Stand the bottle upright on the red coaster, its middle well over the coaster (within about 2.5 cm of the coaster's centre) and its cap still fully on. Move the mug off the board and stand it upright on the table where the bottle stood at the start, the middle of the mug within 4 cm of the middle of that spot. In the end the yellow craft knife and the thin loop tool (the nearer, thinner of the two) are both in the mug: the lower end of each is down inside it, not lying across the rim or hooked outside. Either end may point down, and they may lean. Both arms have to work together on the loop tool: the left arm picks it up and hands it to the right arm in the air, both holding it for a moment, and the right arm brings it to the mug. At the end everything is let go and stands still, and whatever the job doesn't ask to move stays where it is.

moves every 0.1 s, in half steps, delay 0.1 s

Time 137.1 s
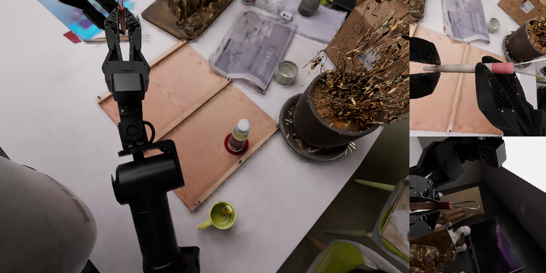C570 R459587352489476596595525518012e481633208 L451610359556582487446524419011e337537340

R502496499501500502489
hold
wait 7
L500500500500500500535
L500500500500500500535
L500500500500500500529
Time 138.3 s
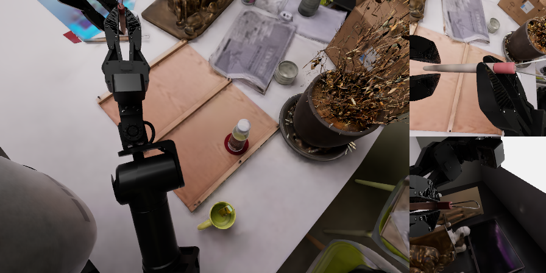C570 R459586351489474596595526518012e481633208 L451610359556582487446524419033e337537340

R498508501 L500500500500500500512
R498508501
R498506501
R498506501
R498504501
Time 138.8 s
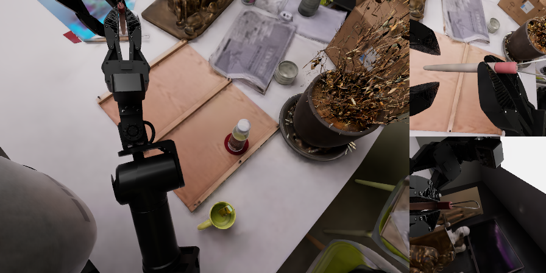C570 R459586352489475596595526518012e481633208 L451610359556582487446524419044e336538340

L484488509
L467476516
L453458530
L445450536
L442446543
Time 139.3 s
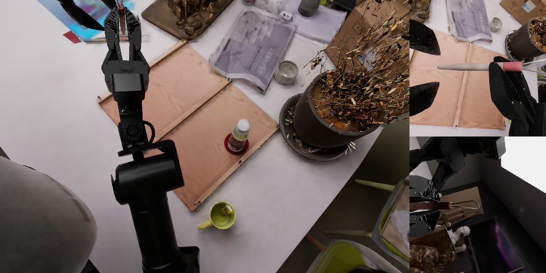C570 R459586352489475596595526518012e481633208 L443605362555582486445523419044e331541337

L442446543
L451454539
L461462532
L481478518
L497488507
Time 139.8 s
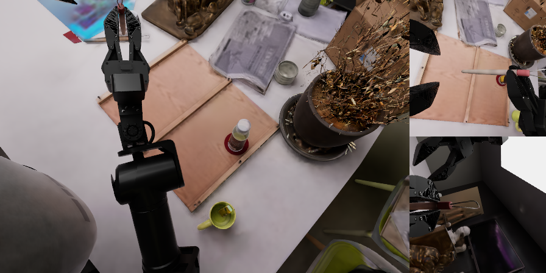C570 R459586352489475596595526518012e480633208 L430595371555582486446523419044e323550334

L501494502
L501496502
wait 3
R508504497e498500494
R529510489497506502490e487502482
R558522479492514506490e475504464
R586532462490520510490e460502445
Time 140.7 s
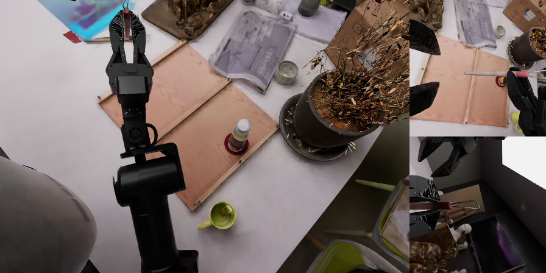C570 R464589350493478597595528513012e477633203 L430594371556582487446524419044e323550334

R608550445485524510490e448500429
R623570424481528511490e438492414
R632584403475532510490e431482404
R634600380470534506490e428470397
R628604358465534502490e426456393
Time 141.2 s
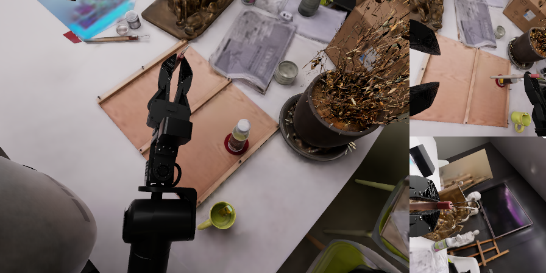C570 R491606333516495599593535487012e464630186 L430594371556582487446524419044e323550334

R613610341458532500490e426442393
R598600329456528496490e429430398
R579588323455524495490e435420406
R561572326455522492490e441414415
R545556337457516491490e450412428
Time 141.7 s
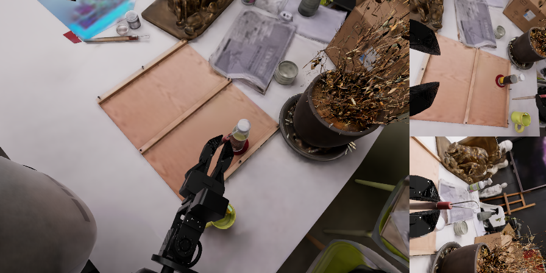C570 R516632292540530586585521453012e447615162 L430594371556582487446524419044e323550334

R528542359458512493490e460418443
R521528383464508494490e469430456
R512512416475504496490e478444469
R505504451486502498490e486464480
R500498483e494482492
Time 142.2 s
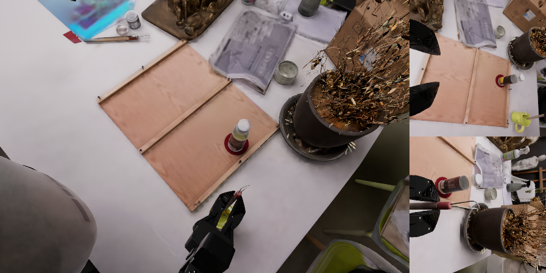C570 R522641261549552570581500442012e439598150 L430594371556582487446524419044e323550334

hold
R500496503
R500496503
R500496503
R501496502
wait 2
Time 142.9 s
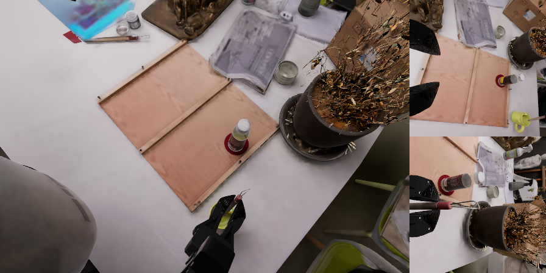C570 R522641260549552569581500442012e439597149 L430594371556582487446524419044e323550334

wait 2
R498512501
R498524501498500501490
R496536498495500503490e537490479
R500526497e548486474
R498530497495500503490
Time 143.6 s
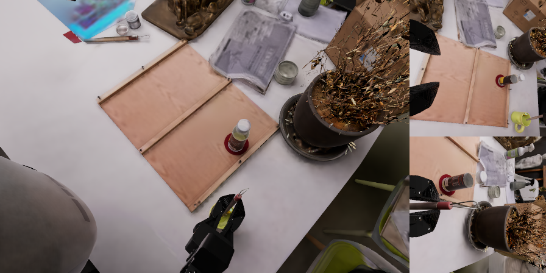C570 R522644261549553569582500442012e443596147 L430594371556582487446524419044e323550334

R498534497495500503490
R499532498e537494487
R499534498497500502490e542492483
R495530496495500503490
R499524498497502502490
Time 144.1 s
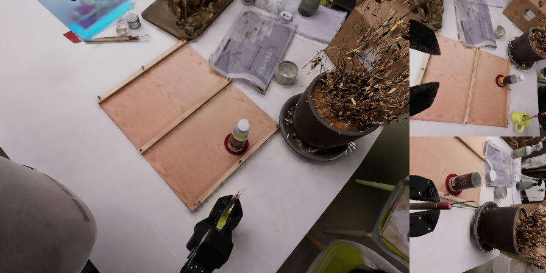C570 R522652261548556568582500443012e451595144 L430594371556582487446524419044e323550334

R499528498497502502490
R499534498495500503490e527502496
R500534497e529502497
R500522497
R498524497497500502490
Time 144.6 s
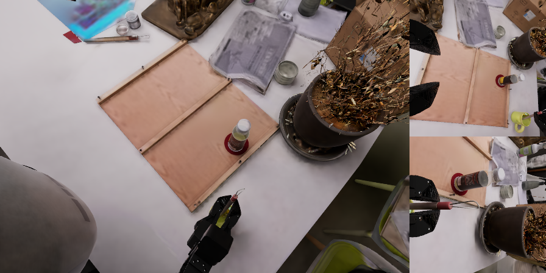C570 R522657261547558567582500442012e455596144 L430594371556582487446524419044e323550334

R499528498
R500534497495502503490
R499536498495502503490
R501520502
R499522498497500502490
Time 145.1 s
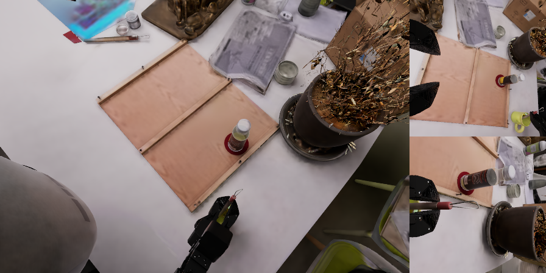C570 R521664261546560565582500442012e456599145 L430594371556582487446524419044e323550334

R500528497e516506501
R500526497
R498516497497500502521
R502506499498500501521
R503500500499500498518
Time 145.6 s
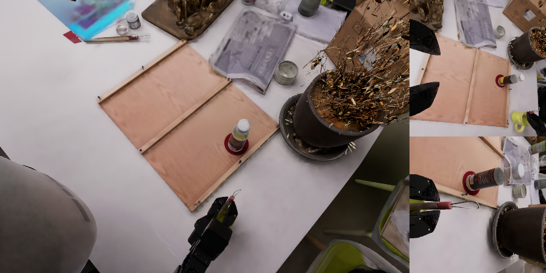C570 R521668261545562564582500443025e458600145 L430594371556582487446524419044e323550334

R502500499499502498507
hold
hold
hold
hold
R489486481500500500519
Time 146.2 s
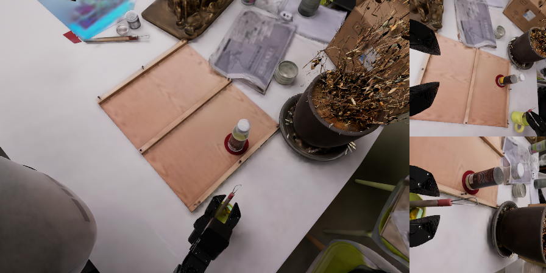C570 R521668261546562564581500442031e456597144 L430594371556582487446524419044e323550334

R476472466500500500519
R461460444500500500514
R453452433498500501505
R457462435
R466468448
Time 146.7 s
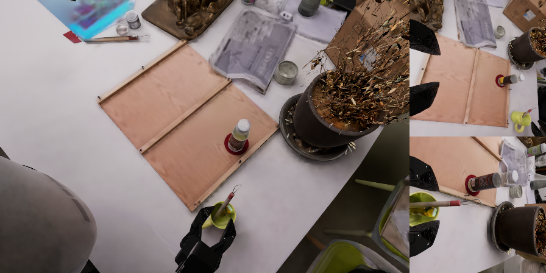C570 R513658249546562564582500442049e449582139 L430594371556582487446524419045e323550334

R482486471e495442486
R492498489e510476493
hold
hold
hold
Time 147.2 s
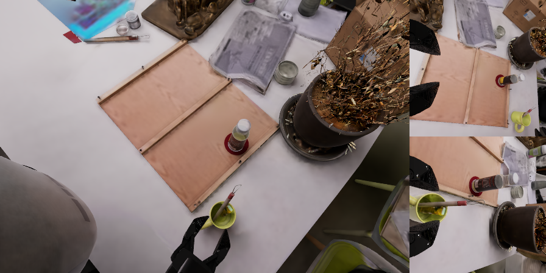C570 R510656246545562564582500442049e447572136 L430594371556582487446524419045e323550334

hold
hold
hold
hold
hold
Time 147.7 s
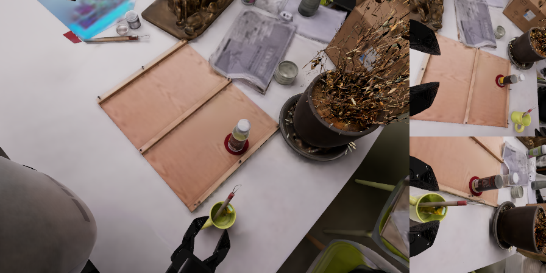C570 R510656246545562564581500442049e447572136 L430594371556582487446524419045e323550334

hold
hold
hold
hold
hold
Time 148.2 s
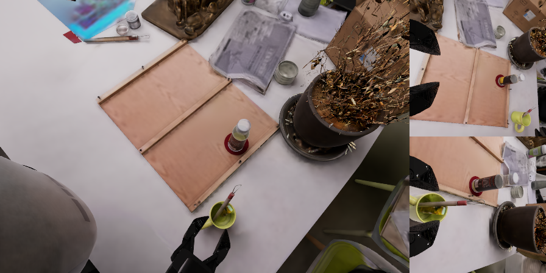C570 R510656246545562564581500442049e447572136 L430594371556582487446524419045e323550334

done
